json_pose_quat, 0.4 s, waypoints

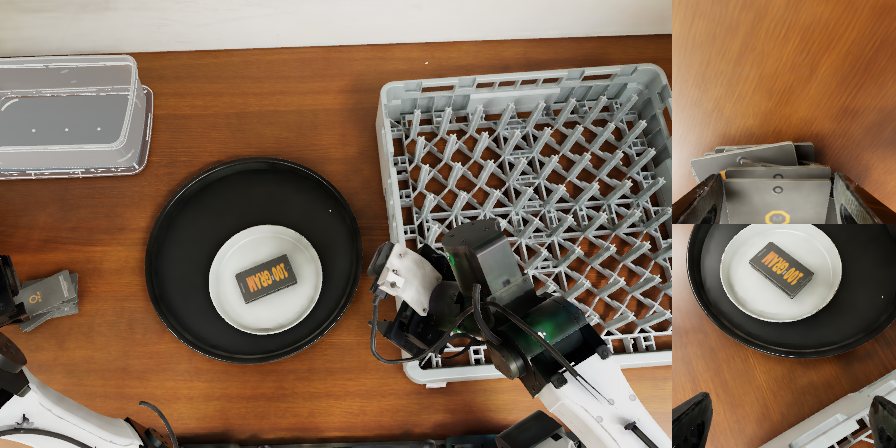R 201 -69 192, 30 60 -74, 89 -46 -1, 78. L 255 518 29, 0 0 -100, 90 43 0, 56. Camera 23 -7 900, 37 1 -93, -3 -100 -2
{"right": {"position": [0.201, -0.069, 0.192], "rotation": [0.191, -0.796, -0.485, -0.306], "gripper": 0.078}, "left": {"position": [0.255, 0.518, 0.029], "rotation": [0.001, 0.534, 0.845, -0.002], "gripper": 0.056}}

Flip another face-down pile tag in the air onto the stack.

{"left": {"gripper": 0.044}}
